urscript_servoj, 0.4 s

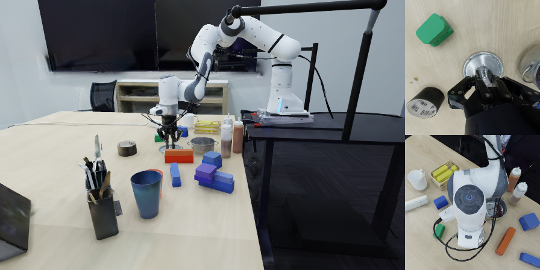R joints 5 60 23 -94 -37 147 -31, 574 303 21, 0 1 -100, -98 19 0, 30. Camera 282 1336 430, 12 -94 -31, -99 -12 0
servoj([0.0875, 1.0557, 0.4035, -1.6397, -0.6526, 2.5680, -0.5360])
rq_move(168)

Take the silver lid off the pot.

servoj([0.0669, 0.9887, 0.4185, -1.7065, -0.6459, 2.5595, -0.5237])
rq_move(167)
